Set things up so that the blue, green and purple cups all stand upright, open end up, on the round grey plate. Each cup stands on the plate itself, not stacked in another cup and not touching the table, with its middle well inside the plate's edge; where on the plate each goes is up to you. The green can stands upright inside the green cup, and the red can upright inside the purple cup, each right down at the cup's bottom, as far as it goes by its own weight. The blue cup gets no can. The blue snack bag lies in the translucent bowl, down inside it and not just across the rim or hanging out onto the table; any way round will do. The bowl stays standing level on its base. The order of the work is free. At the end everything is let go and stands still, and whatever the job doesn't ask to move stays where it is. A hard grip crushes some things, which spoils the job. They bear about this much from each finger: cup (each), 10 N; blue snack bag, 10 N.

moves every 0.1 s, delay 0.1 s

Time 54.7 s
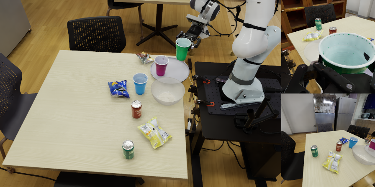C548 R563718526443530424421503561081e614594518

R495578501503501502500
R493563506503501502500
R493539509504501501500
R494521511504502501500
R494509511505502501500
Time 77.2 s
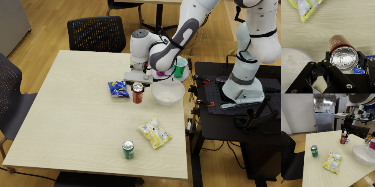C548 R501723464498600499400498506058e595587466

R554472590501479497490
R552473587501478498490
R550472586501478498490
R549471585501478498490
R548470585501479498490
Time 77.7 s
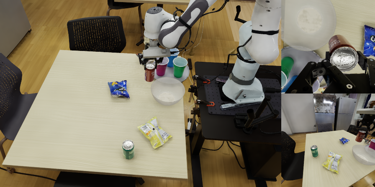C548 R518717498499600500402499480058e610580476

R547470585500479498490
R544471582500479499490
R542472579500480499490
R533487560501485498490
R524501543501489498490
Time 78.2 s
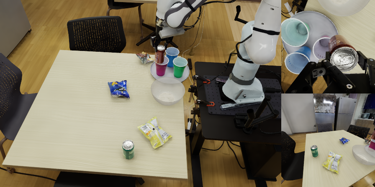C548 R533710528498600499410498457058e619578481

R513504523501494497490
R505504511501496498490
R499501508
R497498508
R497497508
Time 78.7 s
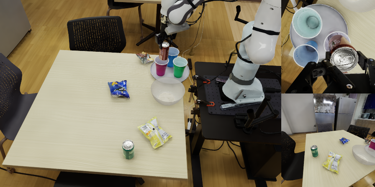C548 R537712532499600499413499451058e620578483

R497497508
R497497508
R497497508
R497497507
R499499506
R500500503
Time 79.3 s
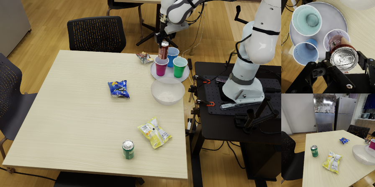C548 R536711534499600500413499451058e620578483

hold
hold
hold
hold
R501499499
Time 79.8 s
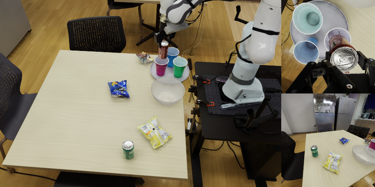C548 R536712534500600500413500451058e619578483

R501499499
R501499499
R501499499
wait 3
R499514498
R497529496500500501490
R497542497
R496551499
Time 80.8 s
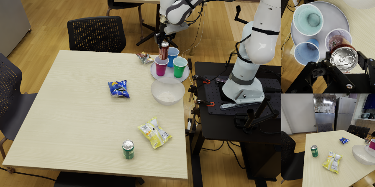C548 R537715534501600500412500452058e615579483

R495555501
R495555503
R496546504
R496538505
R495529506
